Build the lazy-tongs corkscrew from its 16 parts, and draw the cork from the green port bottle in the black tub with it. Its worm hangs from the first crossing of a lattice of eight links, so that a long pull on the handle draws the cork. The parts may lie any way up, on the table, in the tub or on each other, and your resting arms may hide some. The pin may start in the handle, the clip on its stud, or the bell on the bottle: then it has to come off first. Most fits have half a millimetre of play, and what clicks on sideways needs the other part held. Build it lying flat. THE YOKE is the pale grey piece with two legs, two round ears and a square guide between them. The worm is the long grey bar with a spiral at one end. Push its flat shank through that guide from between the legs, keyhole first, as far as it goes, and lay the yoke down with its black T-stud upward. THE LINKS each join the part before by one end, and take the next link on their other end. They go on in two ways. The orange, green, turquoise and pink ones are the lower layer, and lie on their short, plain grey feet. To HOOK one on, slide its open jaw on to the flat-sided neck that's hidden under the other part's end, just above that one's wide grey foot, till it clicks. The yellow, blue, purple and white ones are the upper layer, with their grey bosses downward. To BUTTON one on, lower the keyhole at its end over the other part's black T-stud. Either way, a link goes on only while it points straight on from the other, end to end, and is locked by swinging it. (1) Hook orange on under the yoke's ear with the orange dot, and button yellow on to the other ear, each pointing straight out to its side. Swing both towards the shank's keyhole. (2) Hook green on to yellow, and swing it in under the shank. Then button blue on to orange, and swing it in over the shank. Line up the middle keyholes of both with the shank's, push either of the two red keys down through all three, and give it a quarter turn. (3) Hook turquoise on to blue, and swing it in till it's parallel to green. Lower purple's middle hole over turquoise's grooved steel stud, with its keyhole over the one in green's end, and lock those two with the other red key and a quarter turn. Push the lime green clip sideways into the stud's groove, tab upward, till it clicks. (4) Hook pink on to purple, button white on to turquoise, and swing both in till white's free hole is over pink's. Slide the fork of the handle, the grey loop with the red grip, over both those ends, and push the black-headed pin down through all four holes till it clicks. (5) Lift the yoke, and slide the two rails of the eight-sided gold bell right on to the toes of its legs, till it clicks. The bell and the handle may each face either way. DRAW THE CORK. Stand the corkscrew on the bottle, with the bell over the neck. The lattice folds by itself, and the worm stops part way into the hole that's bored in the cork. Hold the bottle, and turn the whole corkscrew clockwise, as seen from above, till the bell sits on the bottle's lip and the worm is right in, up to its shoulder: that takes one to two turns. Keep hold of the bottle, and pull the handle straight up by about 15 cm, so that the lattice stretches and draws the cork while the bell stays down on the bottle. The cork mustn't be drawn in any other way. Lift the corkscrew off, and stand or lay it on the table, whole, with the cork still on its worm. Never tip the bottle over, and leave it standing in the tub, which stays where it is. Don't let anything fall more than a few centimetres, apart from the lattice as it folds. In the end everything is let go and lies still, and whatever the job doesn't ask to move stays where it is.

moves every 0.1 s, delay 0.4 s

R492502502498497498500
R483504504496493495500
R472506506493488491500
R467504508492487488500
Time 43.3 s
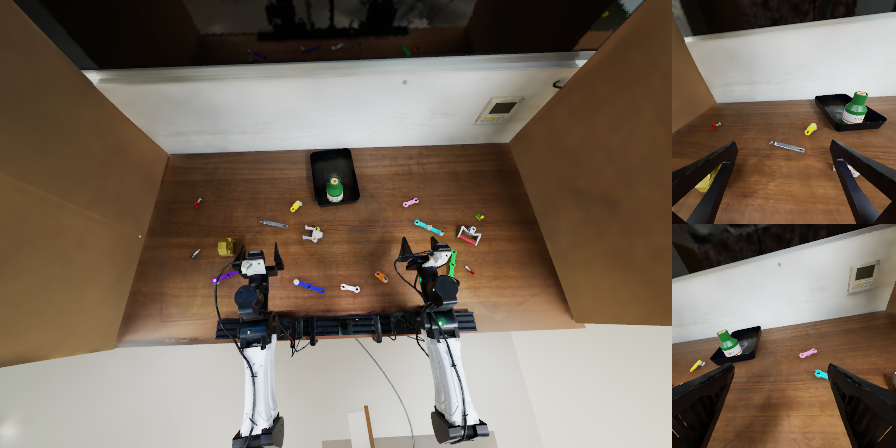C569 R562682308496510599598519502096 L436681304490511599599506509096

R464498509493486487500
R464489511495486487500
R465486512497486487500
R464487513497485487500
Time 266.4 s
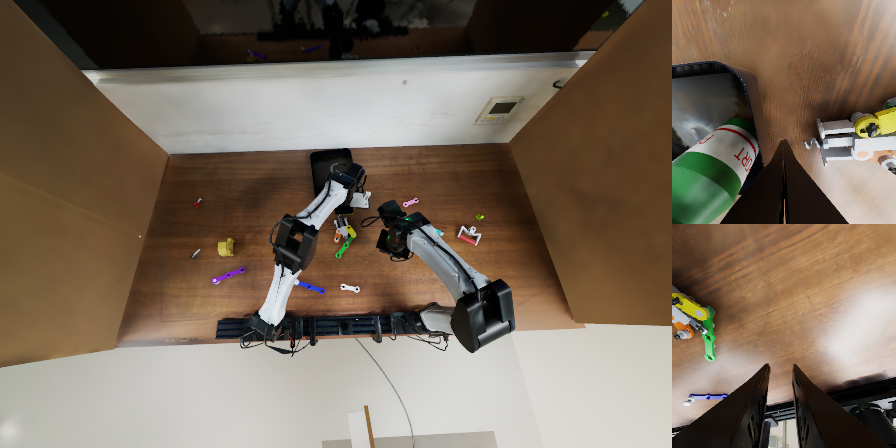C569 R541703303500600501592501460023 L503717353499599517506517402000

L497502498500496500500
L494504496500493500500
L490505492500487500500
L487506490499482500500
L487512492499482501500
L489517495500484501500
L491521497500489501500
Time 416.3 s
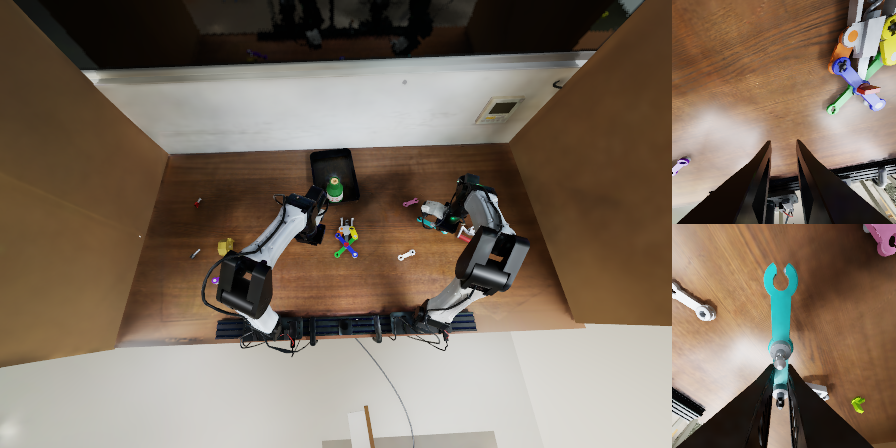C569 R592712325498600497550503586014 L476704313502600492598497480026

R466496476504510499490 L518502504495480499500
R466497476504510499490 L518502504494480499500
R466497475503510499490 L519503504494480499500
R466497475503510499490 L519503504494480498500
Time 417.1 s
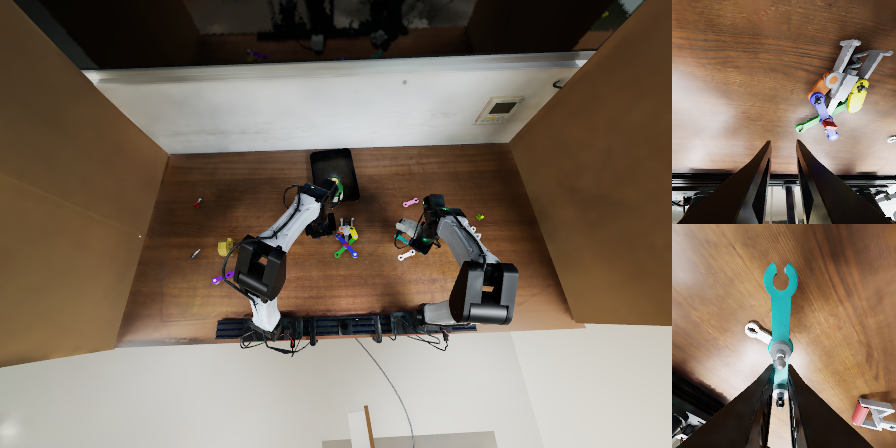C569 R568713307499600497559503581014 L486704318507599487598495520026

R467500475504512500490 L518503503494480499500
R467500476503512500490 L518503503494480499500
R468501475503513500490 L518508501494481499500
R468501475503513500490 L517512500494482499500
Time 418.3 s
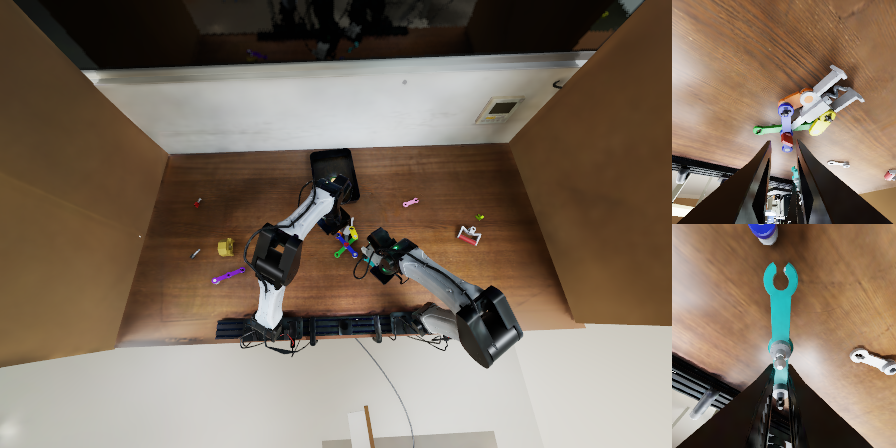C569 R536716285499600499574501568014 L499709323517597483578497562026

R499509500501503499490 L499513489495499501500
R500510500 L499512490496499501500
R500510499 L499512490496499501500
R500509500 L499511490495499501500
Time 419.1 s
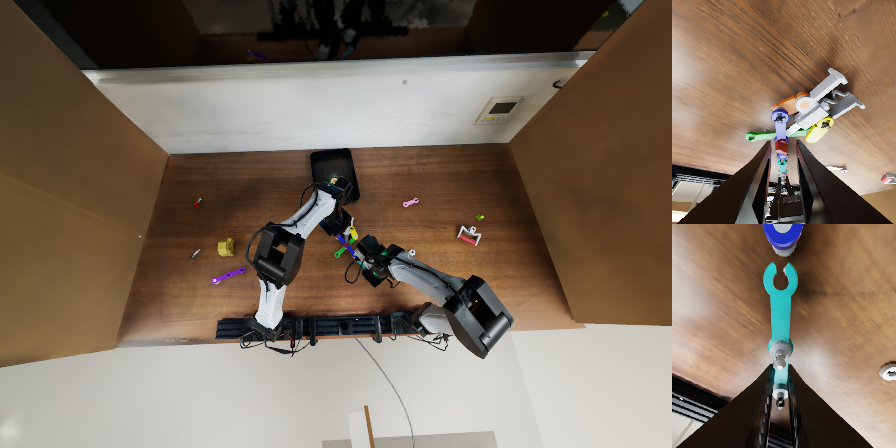C569 R531722284499600499578501563014 L500713323517597483577497563026

R501501498
R501501498
R501501498
hold
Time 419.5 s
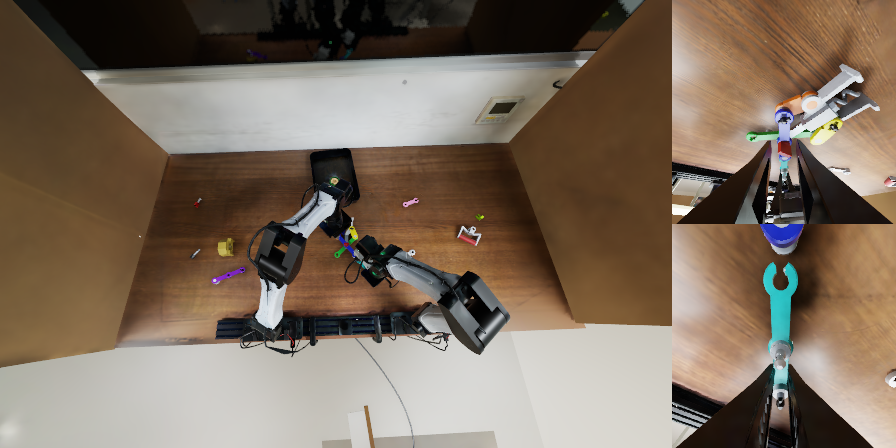C569 R530724284499600499578501563014 L500715321517597481577499564026

hold
hold
R501499502
R501499502
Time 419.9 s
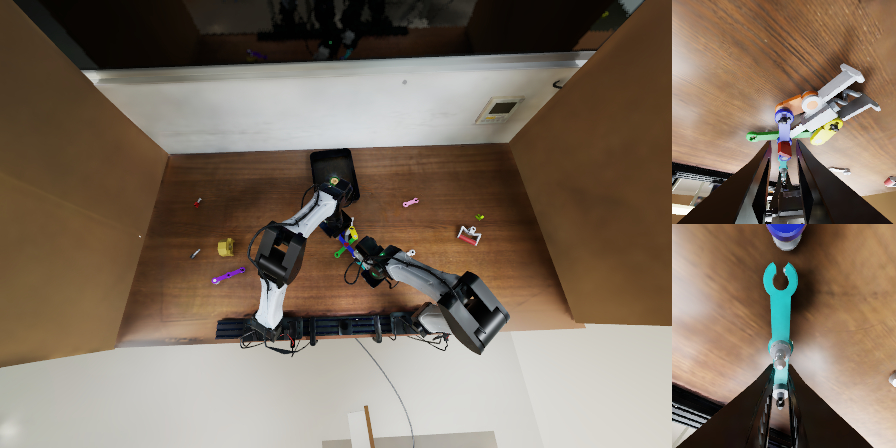C569 R530725284499600499578501563014 L500715321517597481577499564026

R501499502
R500498502
R500498502
hold
hold
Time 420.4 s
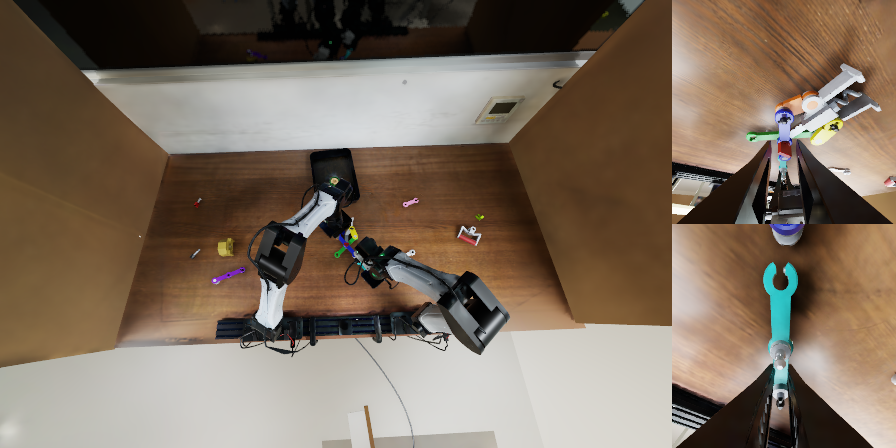C569 R531725283499600499578501563014 L500715321517597481577499564026

hold
hold
hold
hold
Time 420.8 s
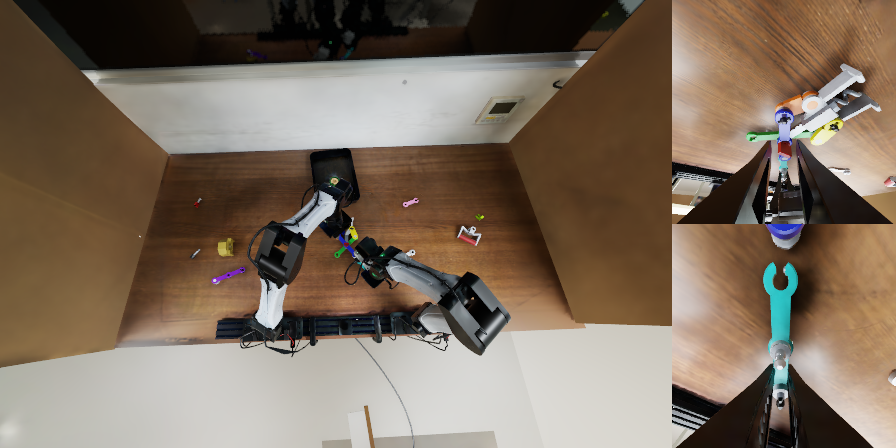C569 R531725284499600500578501563014 L500715321517597481577499564026

R500500501 L501505499
R500501502501499499490 L503509498
R500501502 L502510497
R500501503 L502512494
R499502503 L501512494499498501500
R499502503501499499490 L501512494
R499502502 L500509494
R499503503500499498490 L500509495
R499503503500498498490 L500510496
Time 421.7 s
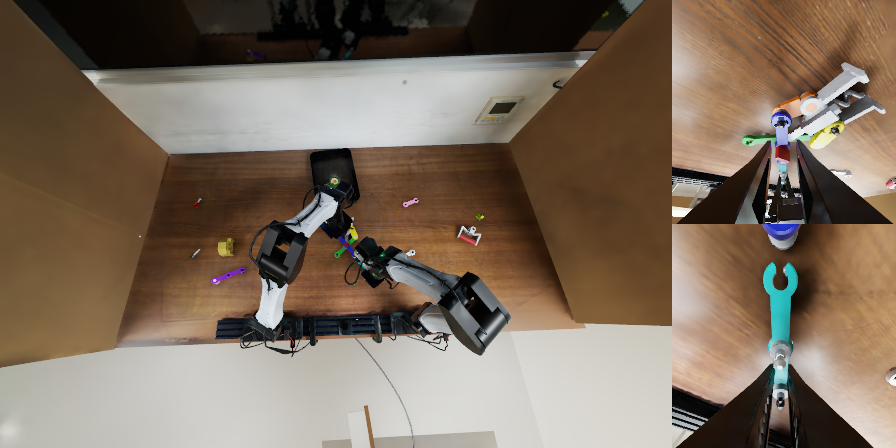C569 R531725284500600500578500563014 L502717321517597482577498564026

R499503503 L500509496
R498502503 L499508495
R497502503 L499506496
R497502503 L499506497
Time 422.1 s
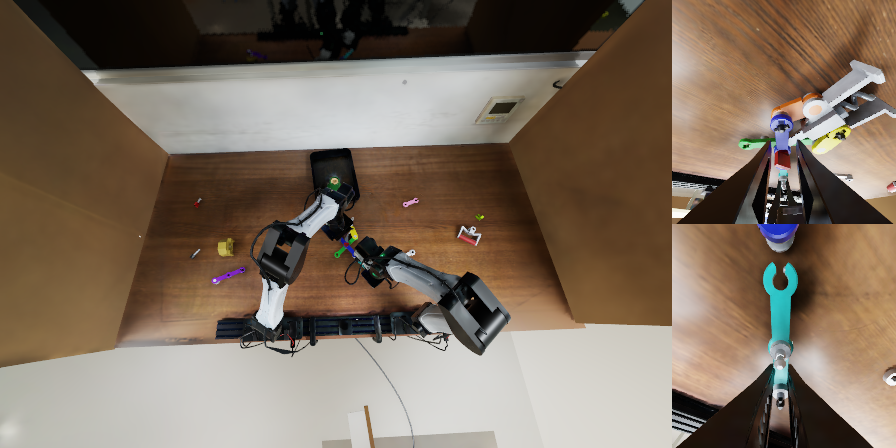C569 R531725284501600501578498563014 L502719321518597482576498565026

R497502502 L499505497
R496500503 L499505497
R496500503 L499504497
R497500502 L499504497
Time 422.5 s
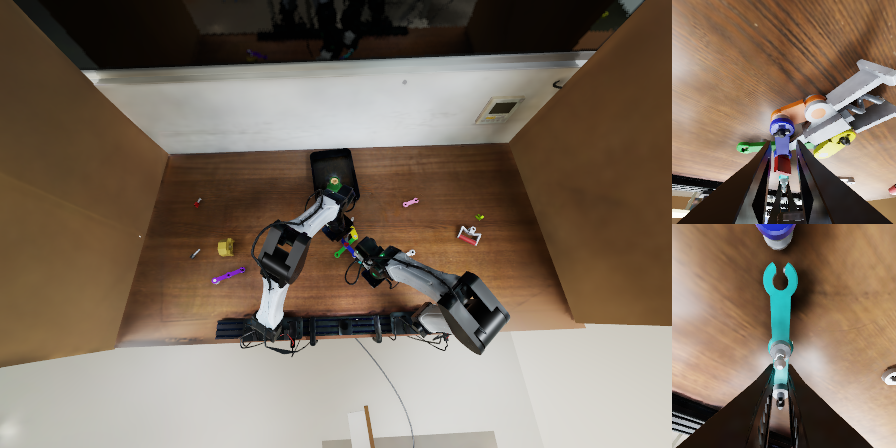C569 R532725284502600501578498563014 L502721320517597482576499565026

L499503497
L499502498
hold
hold
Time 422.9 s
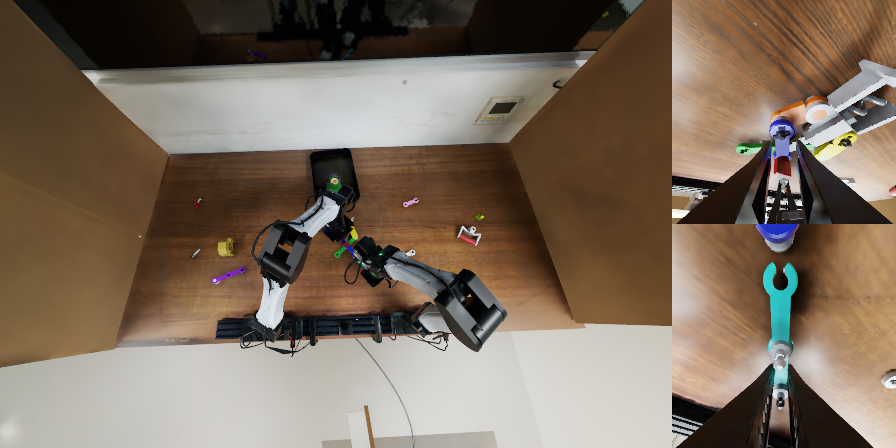C569 R531726285502600501577498564014 L502721320517597481576499565026

L500499500500500500473
L500499501500500500473
L500499501500500500487
L500499501500500500487
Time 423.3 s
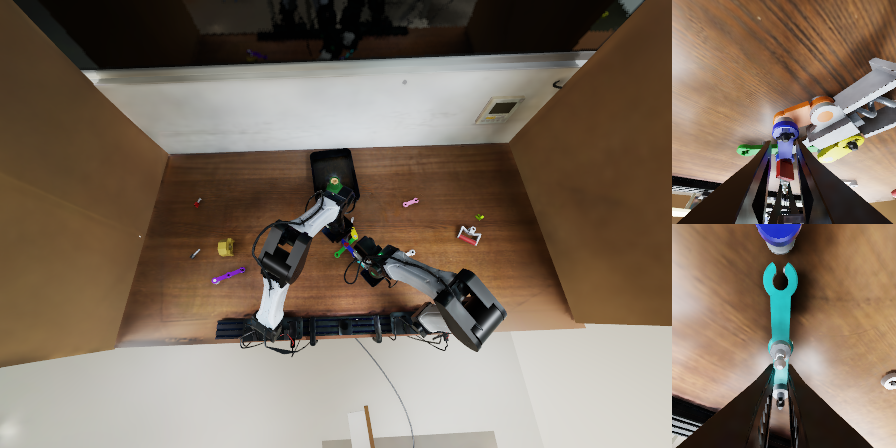C569 R531726285502600501577497564014 L502722319517597481576500565026

L500499500500500500487
hold
R499500500
R499501501501501499490
R498501502
R499501502
R499501502
R499501503
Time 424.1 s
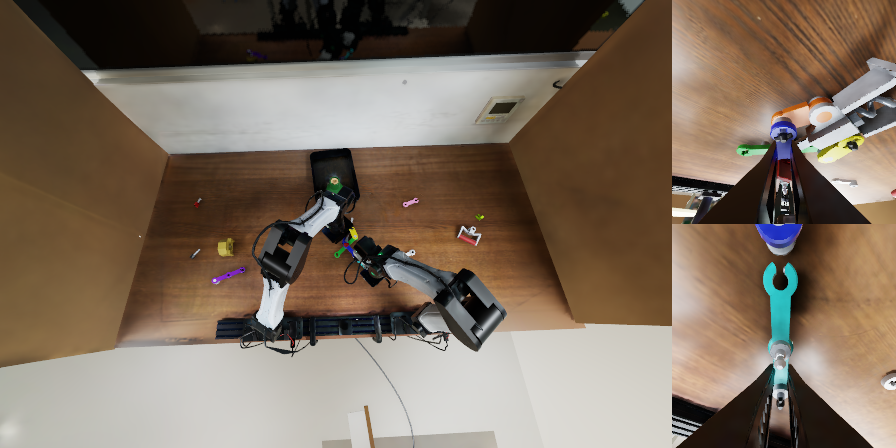C569 R531726285502600501576497564014 L502722319517597481576500565014

R499501503
R499501503
R499501503
R499501504
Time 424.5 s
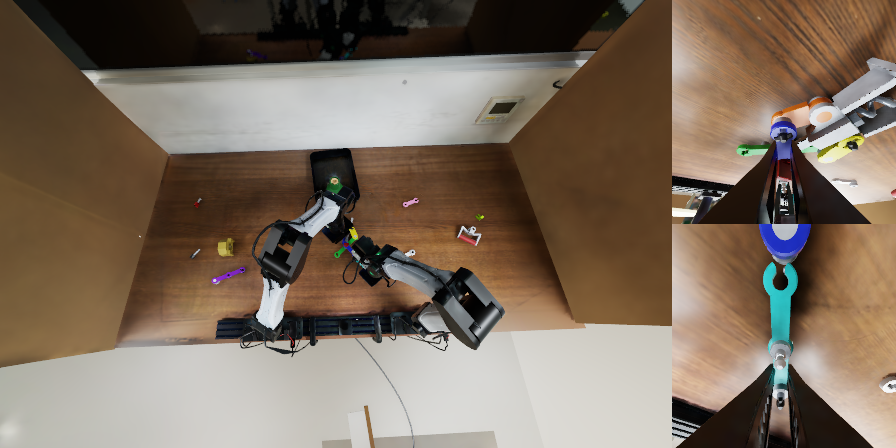C569 R530726286502600502576497565014 L502722319517597481576500565014

R498501505
R497501506
R496501508
R495501509
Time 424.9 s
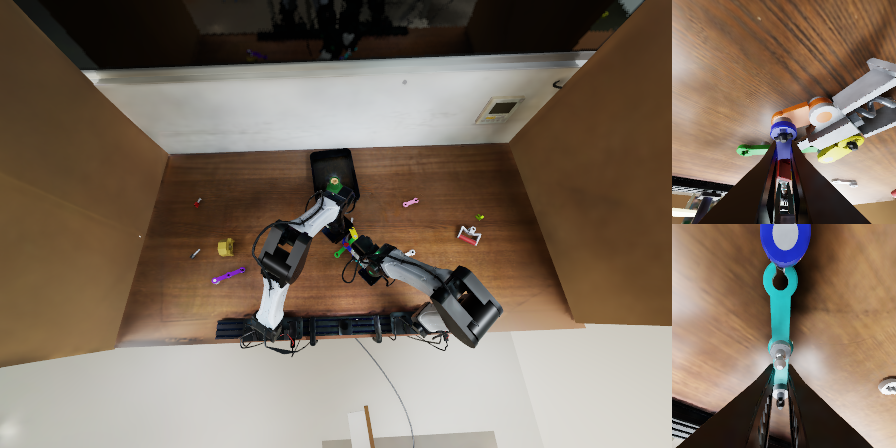C569 R529726286503600502576497565014 L502722319517597481576500565014

R495501509
R494501510
R493501511
R493501512502502501490
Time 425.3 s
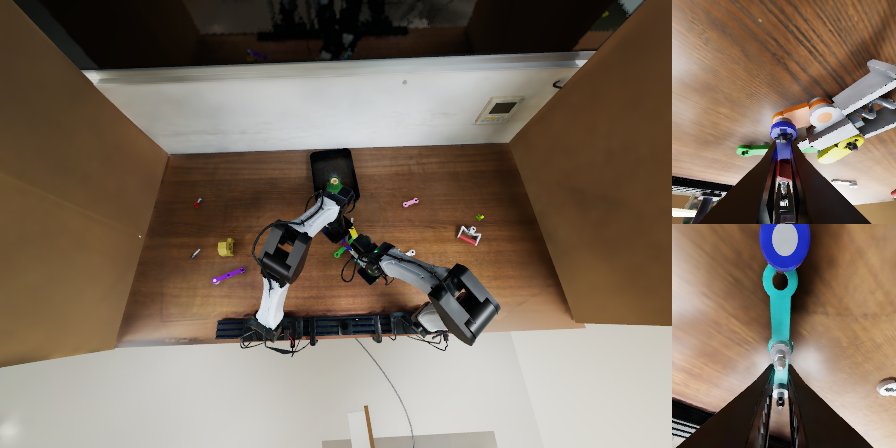C569 R529726287503600501576497565014 L502722319517597481576500565014

R493501512502502502490
R493501511502502502490 L502500500
R493501511503502502490 L502500499
R493501511503502502490 L502500499
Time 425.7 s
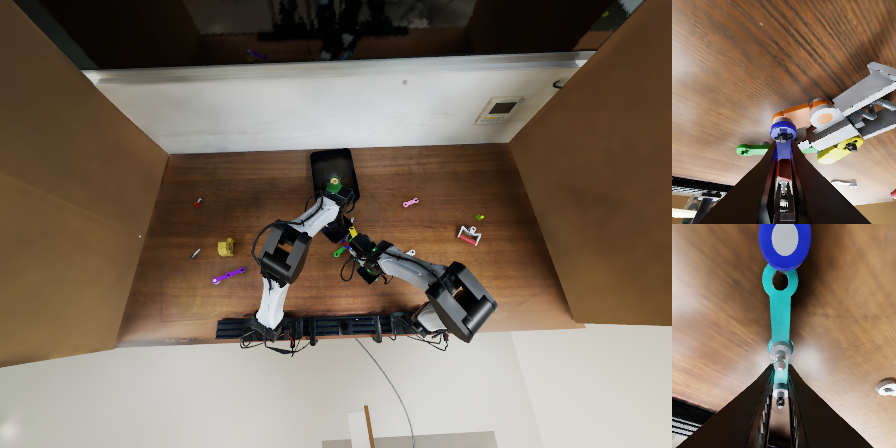C569 R528726287505600500576497565014 L502722320517597481576500565014

R494501511503502502490 L502500499
R494501511503502502490 L502500499
R494501511503502502490 L502500499
R494501511503502502490 L502500499
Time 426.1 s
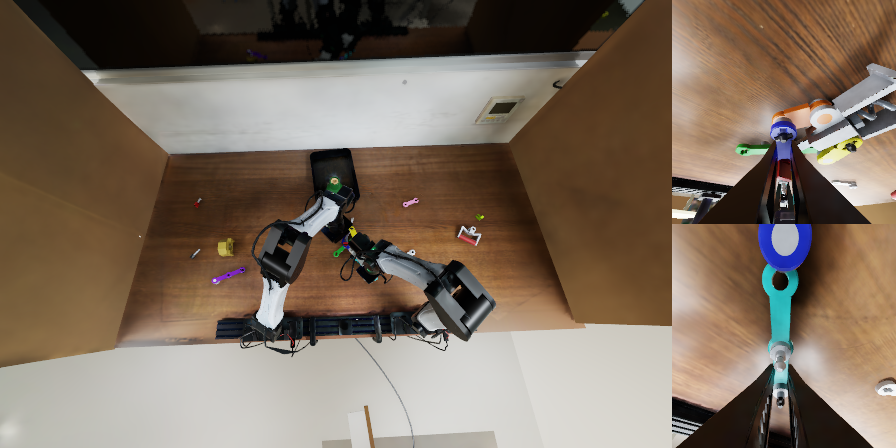C569 R528726288505600499576497565014 L502722320516597482576500565014

R494501511503502502490 L502500499
R494501511503502502490 L502500499
R494501511503502502490 L502500499
R494501511503502502490 L502500499
R494501511503502502490 L502500499
R494500509501502501490 L502500499
R495500508500502499490 L502500499
R495500508501503499490
R494500508502505501490
R495500510502504501490
R496500511502502501490
R494500511
R492500510503501502490
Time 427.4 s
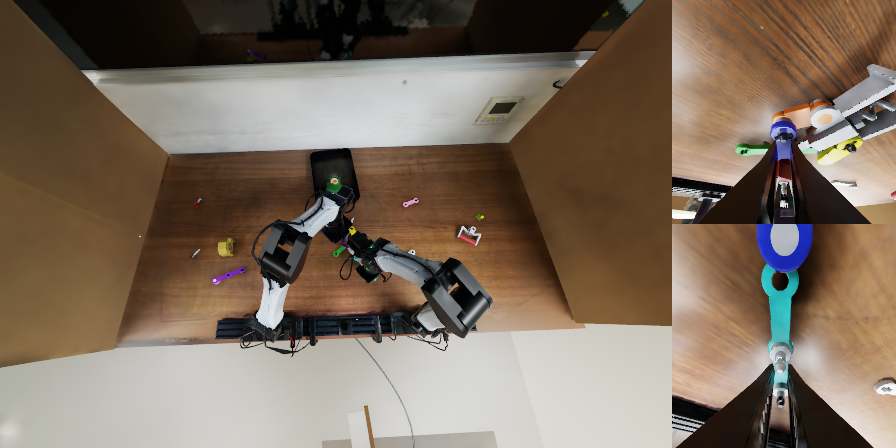C569 R528726288507600497576497565014 L502722320516597482576500565014

R491500510503501502490
R490500510503501502490
R489500510503501502490
R489500510503501502490
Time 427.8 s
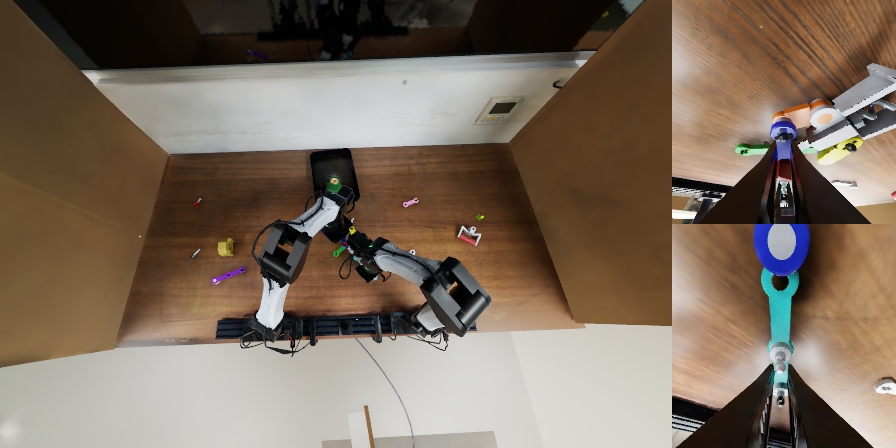C569 R528726288508600496576496565014 L502722320516597482576500565014

R490500511503501503490
R491500511503502503490
R491500511503502503490
R491500511503502503490
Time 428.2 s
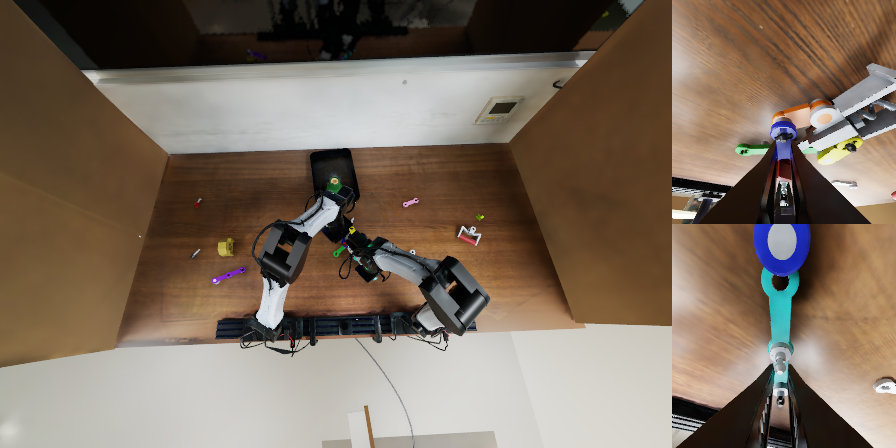C569 R528726288509600496576496565014 L502722320516597482576500565014

R491500511503502503490
R491500511503502503490
R491500511503502503490
R491500511503502503490
R491500511504502503490
R491500511504502504490
R491500511503502503490
R491500511503502503490
R491500511504502504490
R491500511504502504490
R491500511503502503490
R494500508502501502490
R497499504501500501490
R498500503
R498500502
R498500503
R499500505
R498500506
R497500507502501502490
R495499507502501502490
R493499507502500502490
R491499508503500502490
R490499509503500502490
R490499511503501503490
R491499513503501503490
R490499514503501503490
R490499515503501503490
R489499514503501504490
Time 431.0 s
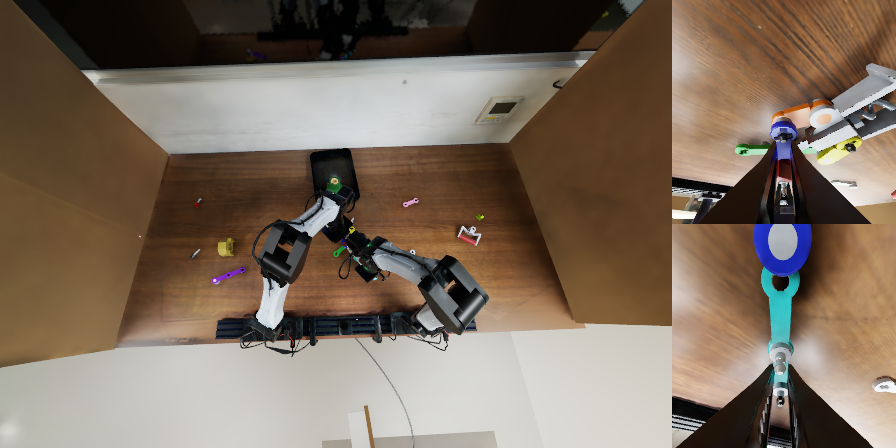C569 R528726288510599496576495565014 L502722320516597482576500565014

R487499513504500504490
R488499513504500504490
R488499513504500504490
R488499513504501504490
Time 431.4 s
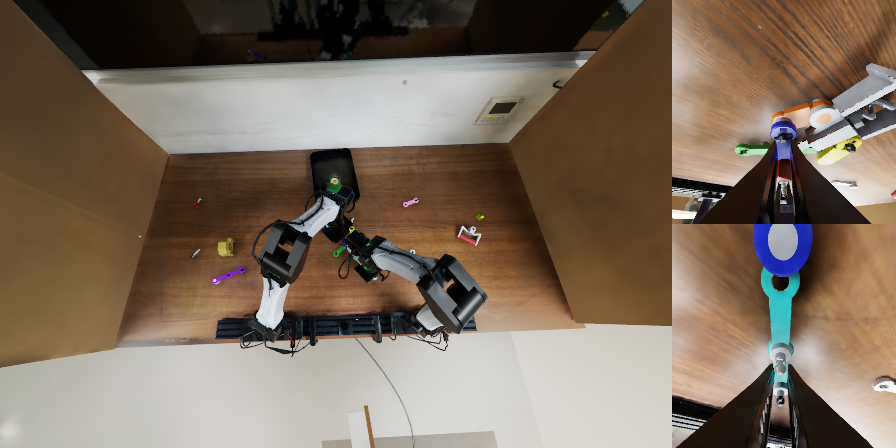C569 R528726288511599495576495565014 L502722320516597482576500565014

R488499513504500504490
R488499513504500504490
R488499513504500504490
R488499513504500504490
R488499513504501504490
R488499513504500504490
R488499513504500504490
R488499513504501504490
R488499513504501504490
R488499513504500504490
R492499515503499504490
R496499517502497503490
R497499518503496503490
R496499518503495503490
R495499517504497503490
R493499516504499503490
R491499514504501503490
R488499512504503503490
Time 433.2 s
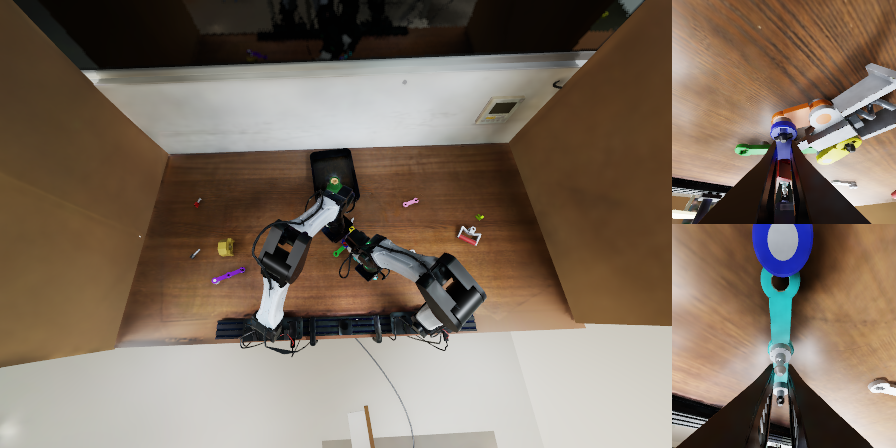C569 R529726288511599494574496568014 L502722320516597482576500565014

R486499510504506503490
R485499509504509503490
R484499508504510504490
R483499507504510504490
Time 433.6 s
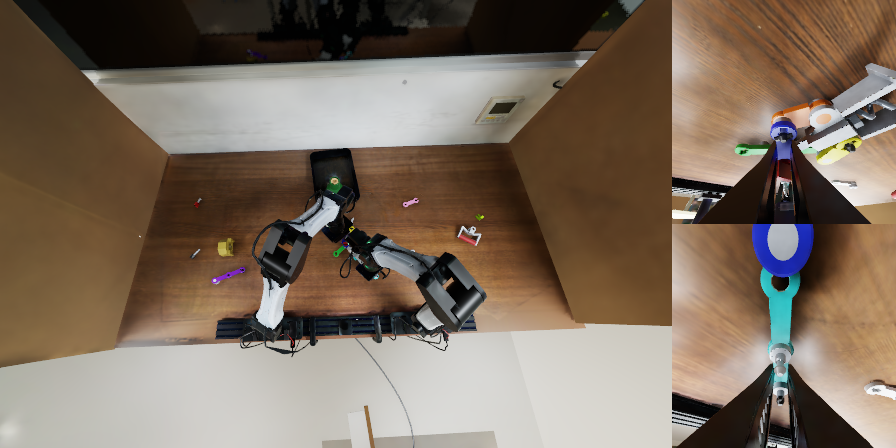C569 R529726289511599494572496569014 L502722320516597482576500565014

R487499510504505504490
R490499513503501504490
R491499513503499505490
R492499515503498505490
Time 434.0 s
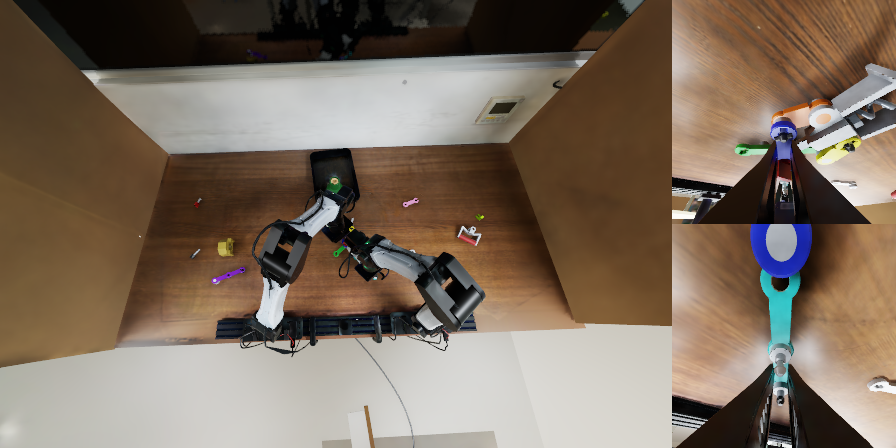C569 R529726288512599494575494566014 L502722320516597482576499565014

R493499515503497505490
R490499513503498504490
R488499511503500504490
R492499507502501503490 L495500502
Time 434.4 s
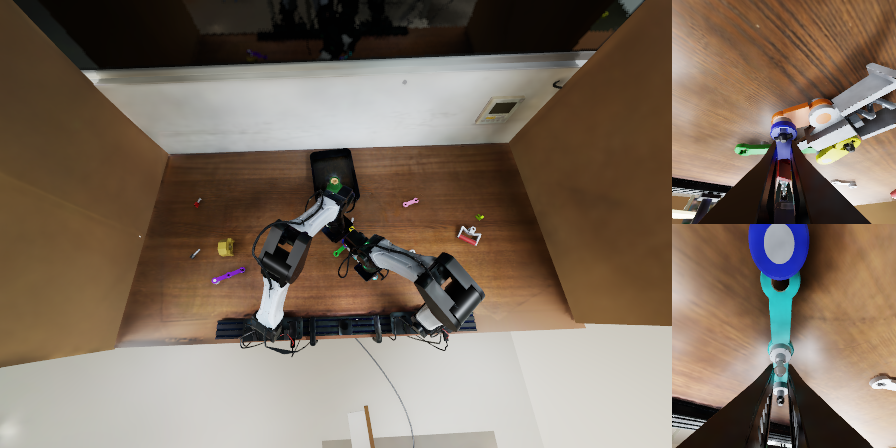C569 R528726288513599494576494564014 L502722320517597482576499565014

R493499507502501503490 L495500502
R492499507502501503490 L496500502
R493499507502501503490 L496500502
R493499507502501503490 L496500502
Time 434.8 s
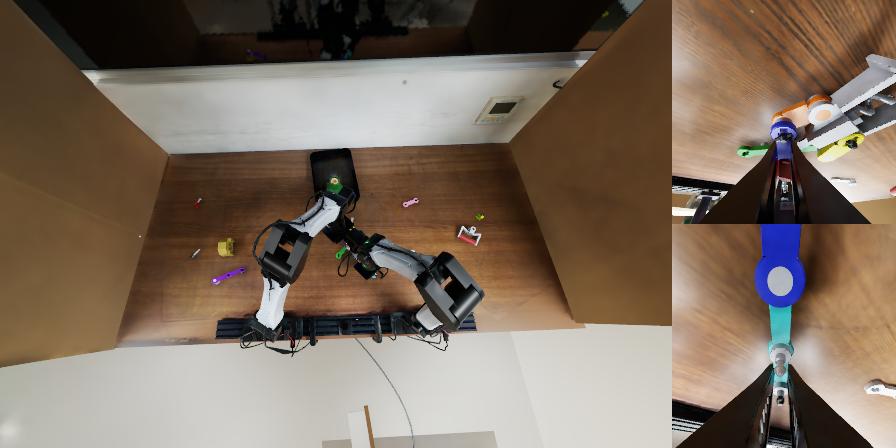C569 R528726290512599496575494566014 L503722319518596481576499565014

R493499507502501503490 L496500502
R493499507502501503490 L496500502
R493499507502501503490 L496500502
R493499507502501503490 L496500502
R493499507502501503490 L496500502
R493499507502501503490 L496500502
R493499507502501503490 L497500502
R493499507502501503490 L497500501
R493499507502501503490 L497500501
R493499507502501503490 L497500501
R493499507502501503490 L497500501
R493499507502501503490 L497500501
R493499506502501503490 L497500501
R493499506502501503490 L498500501
R494499506502501503490 L498500501
R494499506501501503490 L498500501
R494499506501501503490
R494499506502501503490
R494499506502501503490
R495499505501501503490
R495499505501501503490
R495499505501501503490
R495499505501501503490
R495499504501501502490
R494499504
R495499505501501503490
R496499504
R496499504
R495499504
R495499503
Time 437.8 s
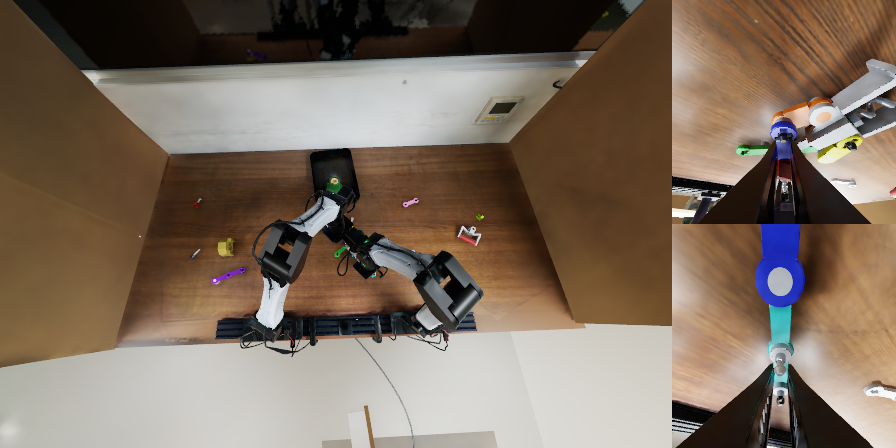C569 R527726291511599496575494566014 L502722320517597481576499565014

R496499503
R496499504
R496499504
R496499503
R495499503
R498500502500501501490 L500500499500500500514
R501500501499501500490 L501500499500500500512
L498493501500500500510
R502501499 L497486504
R498501495498508500490 L496474508
R495501489498515500490 L496463514502499498500
R492501488498522500490 L501453516505500496500
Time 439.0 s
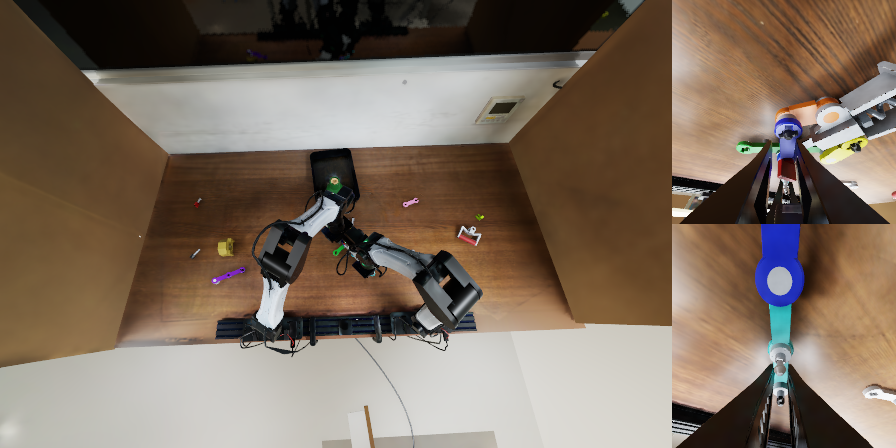C569 R526726291510599497575494566014 L502722319516597481576500565025

R491501484497525500490 L503449518507500495500
R491501483496527499490 L504461517507500495500
R492501484496528499490 L504475516506499495500
R492501485495529499490 L502486513504499496500
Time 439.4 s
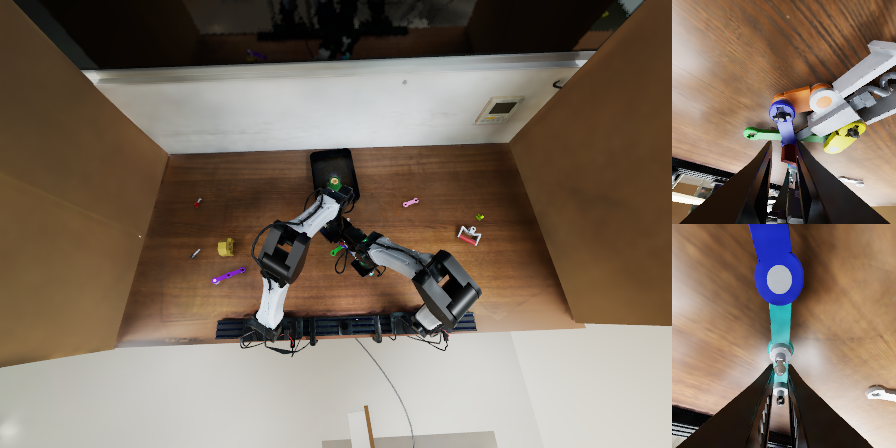C569 R524725292509600498579494561014 L500718317513596476576506565025

R493501485495530499490 L501489511503499497500
R492501486496530498490 L501489511503499497500
R493501487496529498490 L501489511503499497500
R493501489496529497490 L501491510503500497500
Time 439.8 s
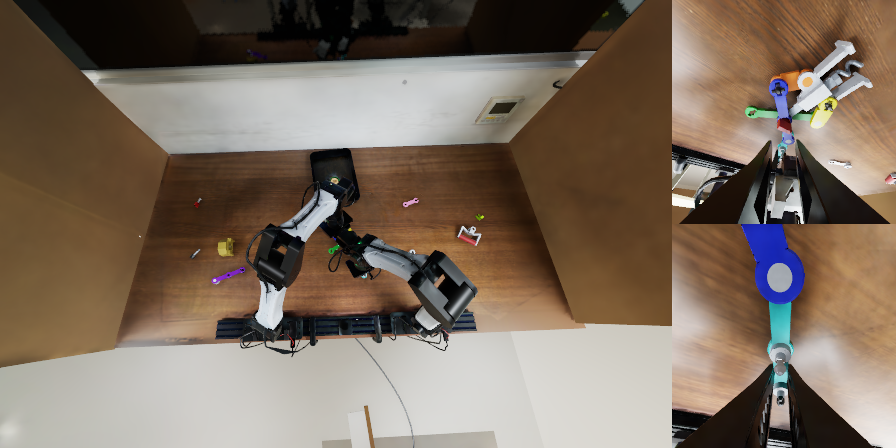C569 R519725290506600496591496542014 L500709319514597479576503564025

R493501490496529497490 L501494506
R493501491496529497490 L501496503
R494501491496529497490 L501497501
R495501493496529497490
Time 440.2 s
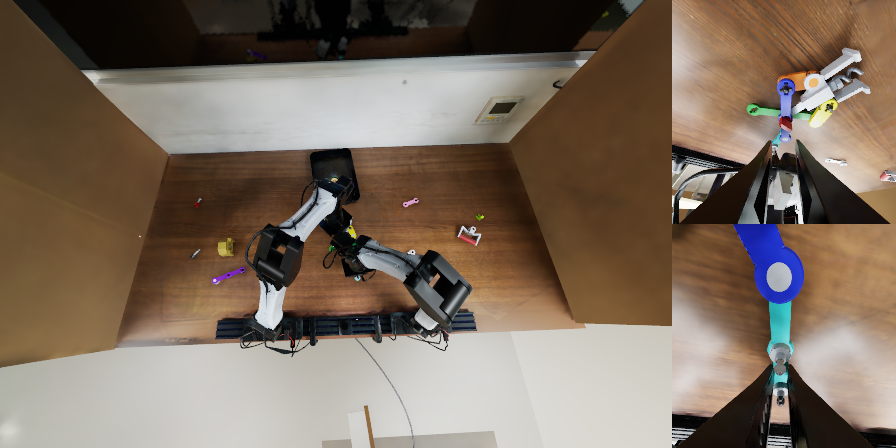C569 R514725289503600494599498517014 L500708321516597480576501565025

R495501494496529497490
R499501494496522497490
R504501493497514497490
R506501492497508497490 L502499499
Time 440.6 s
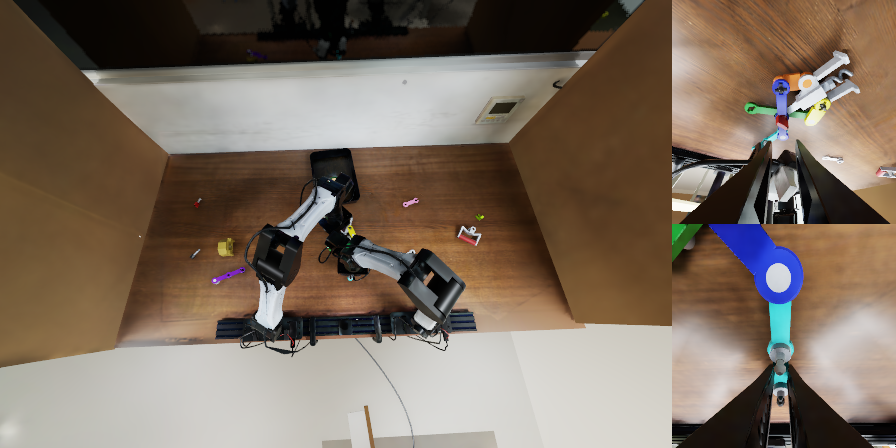C569 R509725289501600492600499491014 L500707322517597481576499565025

R506501492497504497490 L502499499
R506501492498503497490
R507501493498502497490
R507501494498502497490
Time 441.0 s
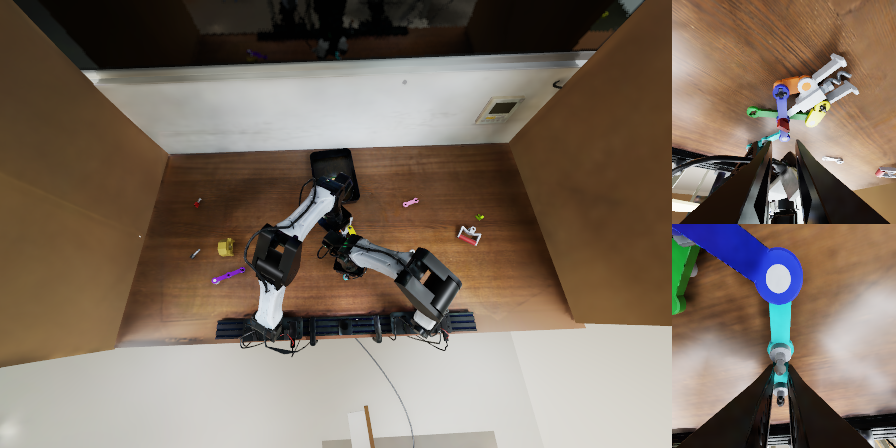C569 R507725290499600491596499472014 L500707322517597481576499565025

R507501495498501497490
R506501496
R505501496
R504501497
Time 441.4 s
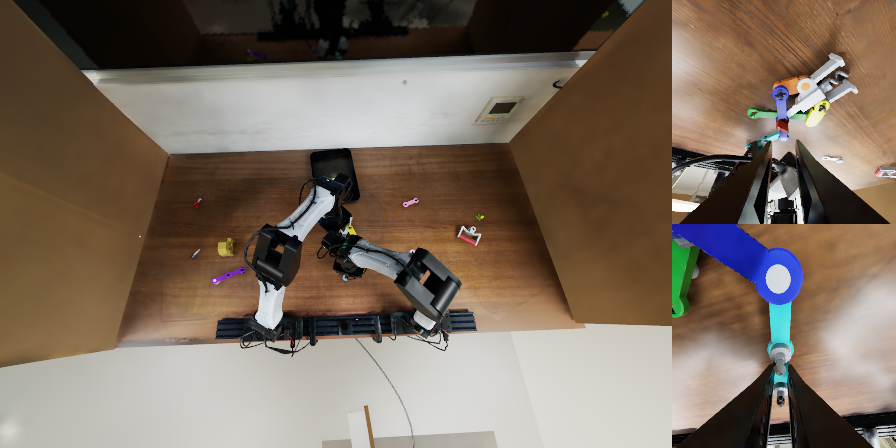C569 R506725289499600491595499470014 L500706322518597481576499565025

R503501497
R502501498
R502501498
R502501498
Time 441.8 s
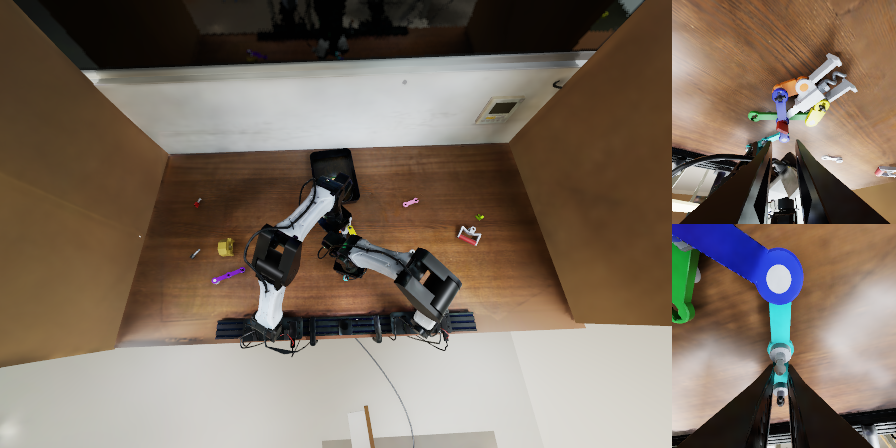C569 R507725289500600490595497469014 L500706322518597481576498565025

R502501498
R502501498
R502501498
R502501499
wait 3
L498501504499495499500
L497500508499491498500
L496500514498485496500
L494500518497480494500
L492501523496477492500
L492502522495476492500
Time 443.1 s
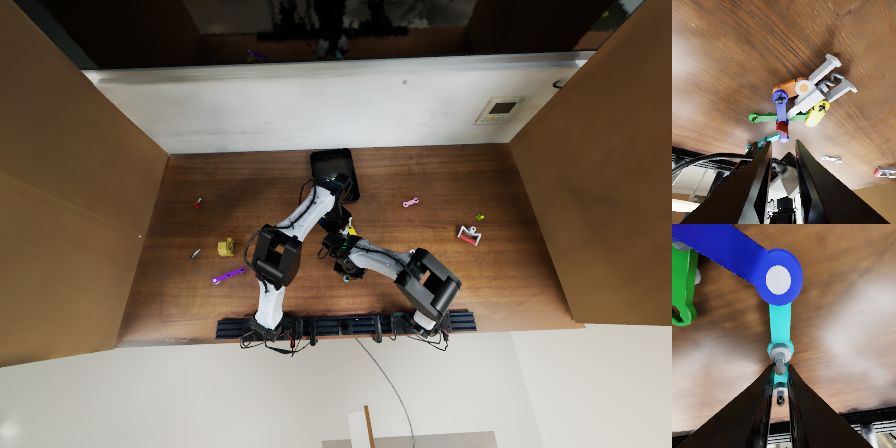C569 R507726288500599490595496469014 L500706322518597481575499566025

L494503522495475492500
L495504521495475492500
L494505520494475492500
L493506519493475492500
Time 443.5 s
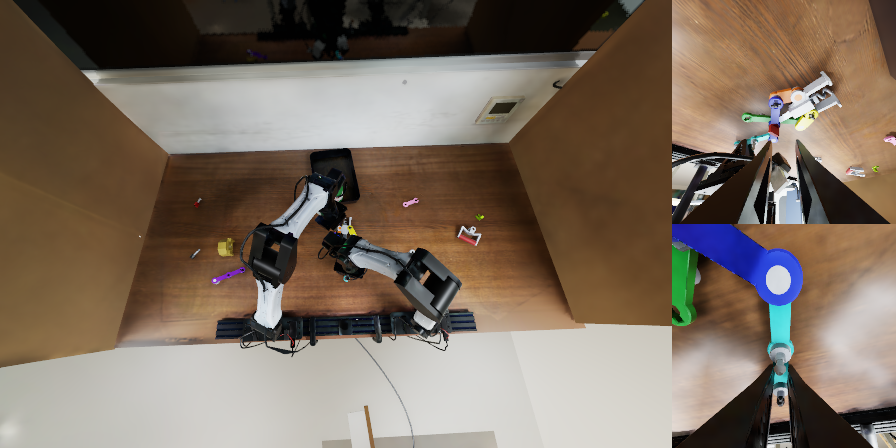C569 R507726288500599490595496469014 L498705327526595484561496579025

L492508518492475492500
L492509516491475492500
L494517513491478492500
L496524509491481493500
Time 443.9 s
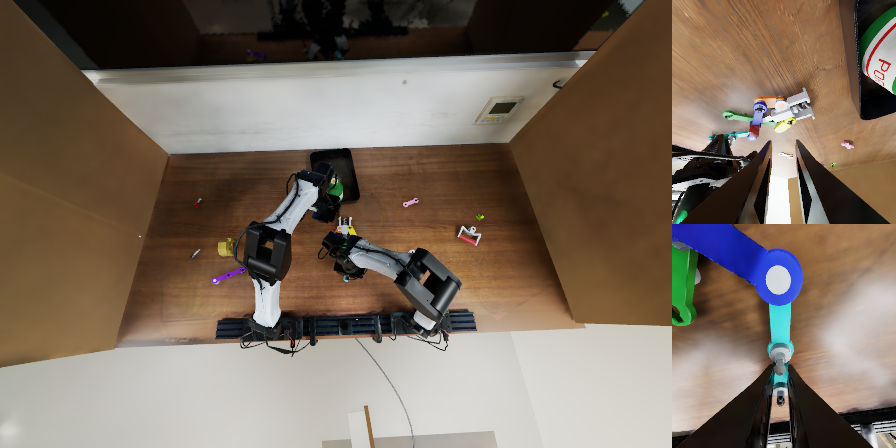C569 R507726288500599490595496469014 L497704335537592491540493591025

L497527502490485495500
L498529495490490497500
L499530493491494499500
L499531492491497500500
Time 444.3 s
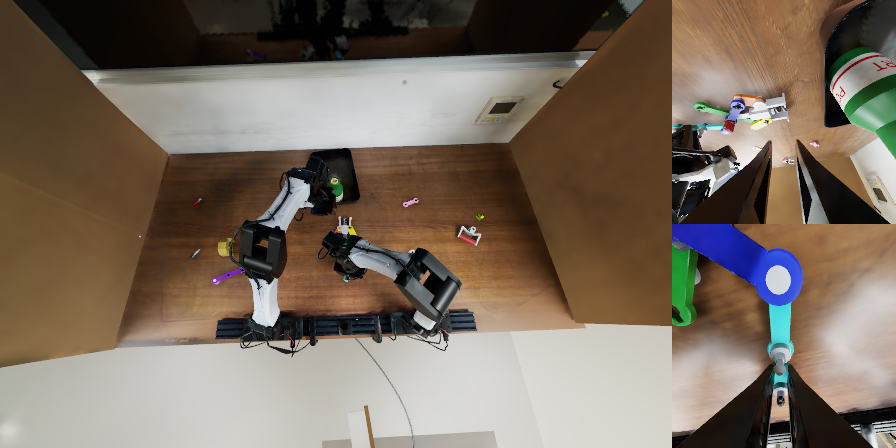C569 R507726288500599490595496469014 L496703343547588500517490598025

L499531492492498500500
L500533492492499500500
L501536490492499501500
L500536489492500501500
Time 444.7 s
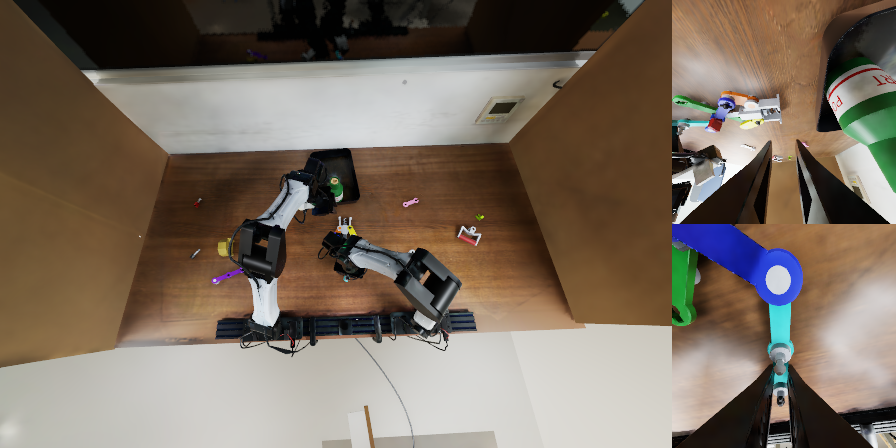C569 R507726288500599490595496469014 L496704344550587503508492599025

L498533489491499501500
L498531490492500501500
L498529490492500501500
L498529490492500501500
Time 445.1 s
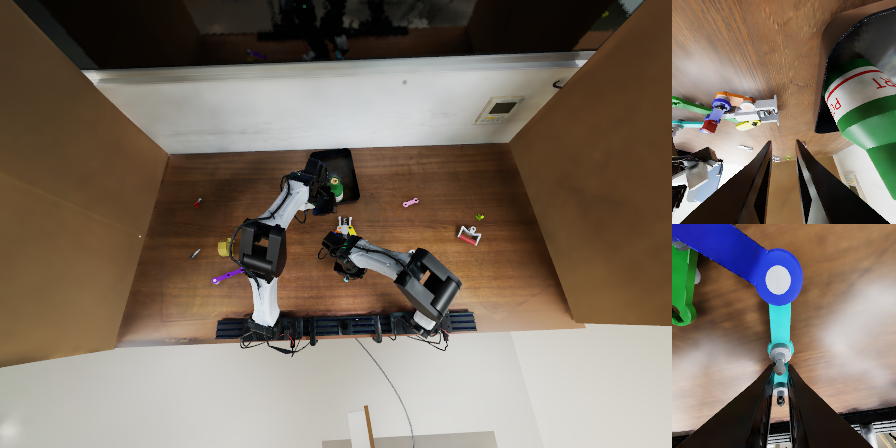C569 R508726288500599490595496470014 L497706345550586504506492599025

L498529490492500501500
L498524491493500501500
L498513495496500500500
L499503499
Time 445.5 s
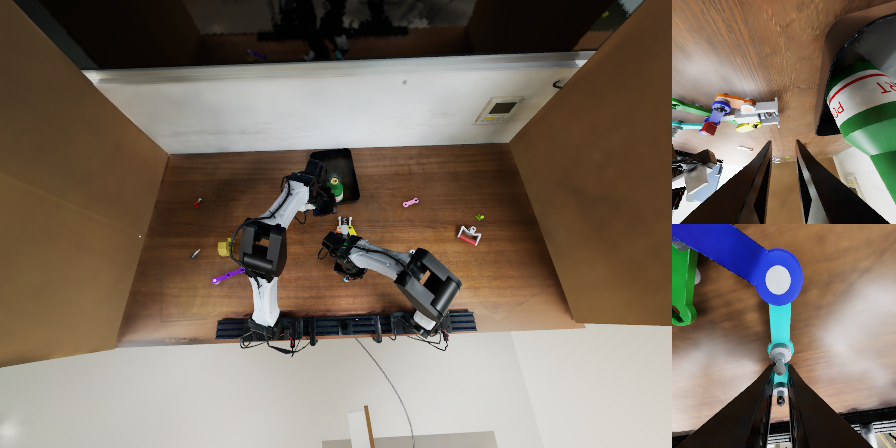C569 R508726288500599490595496470014 L497707345550586503506493600025

hold
hold
hold
hold
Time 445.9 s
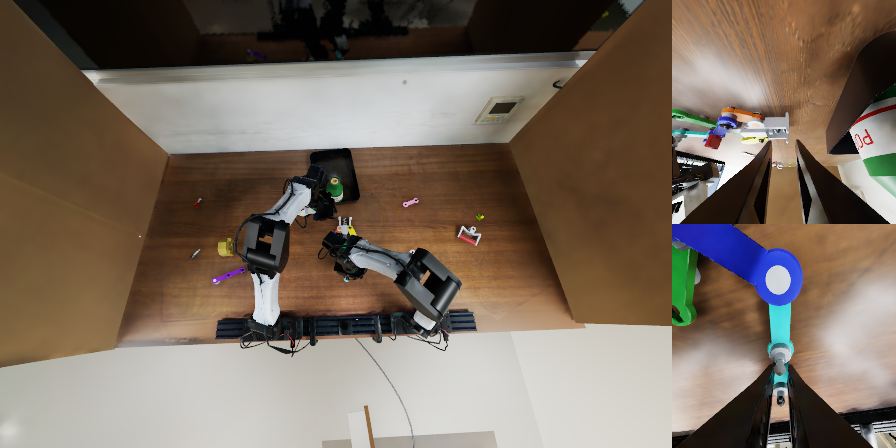C569 R508726288500599490595496470014 L496714342549587497506500600025

L502504502501499500500
L504509503501498500500
L504511503500497501500
L502509500498497501500
L503509499498498501500
